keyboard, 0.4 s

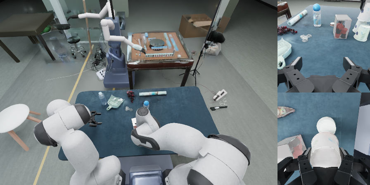R 14 957 361, 0 100 -1, 6 -1 -100, 57. L -352 986 501, 85 47 24, 28 0 -96, 85. Camera 1117, -1 78 63, 100 2 0

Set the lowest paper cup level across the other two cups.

R> d1 f10 s3
